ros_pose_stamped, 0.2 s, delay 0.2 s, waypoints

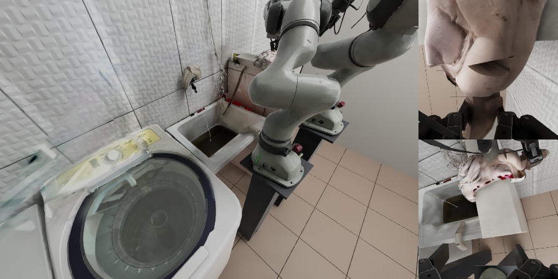R 195 -345 486, 37 26 -89, -10 -94 -32, 88. L 426 -447 306, 1 -8 -100, 100 8 0, 39. Camera -183 706 700, 55 -45 -70, -66 -75 -4
right_pose: {position: {x: 0.1951, y: -0.3452, z: 0.4863}, orientation: {x: -0.969, y: 0.082, z: -0.177, w: 0.151}}
right_gripper: {position: 0.0882}
left_pose: {position: {x: 0.4259, y: -0.4475, z: 0.3056}, orientation: {x: 0.678, y: 0.734, z: -0.026, w: 0.030}}
left_gripper: {position: 0.0390}

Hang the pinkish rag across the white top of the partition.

right_pose: {position: {x: 0.1953, y: -0.3451, z: 0.4865}, orientation: {x: -0.969, y: 0.088, z: -0.176, w: 0.152}}
right_gripper: {position: 0.0879}
left_pose: {position: {x: 0.4272, y: -0.4458, z: 0.3047}, orientation: {x: 0.678, y: 0.734, z: -0.026, w: 0.030}}
left_gripper: {position: 0.0004}
